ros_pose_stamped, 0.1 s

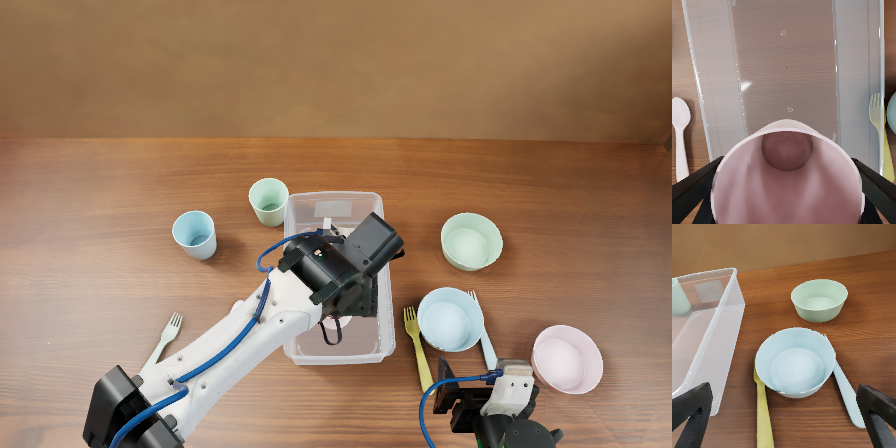R 216 -238 145, 93 5 -37, -1 -99 -16, 96. L 321 -27 178, 31 -2 -95, -6 -100 1, 74. Camera 37 -8 933, 48 -2 -88, -1 -100 2
right_pose: {position: {x: 0.2161, y: -0.2378, z: 0.1446}, orientation: {x: -0.827, y: 0.048, z: -0.557, w: 0.063}}
right_gripper: {position: 0.0958}
left_pose: {position: {x: 0.3207, y: -0.0271, z: 0.1781}, orientation: {x: 0.987, y: -0.029, z: 0.155, w: 0.008}}
left_gripper: {position: 0.0743}

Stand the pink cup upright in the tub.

left_pose: {position: {x: 0.3218, y: -0.0367, z: 0.1165}, orientation: {x: 0.985, y: 0.024, z: 0.169, w: -0.006}}
left_gripper: {position: 0.0628}
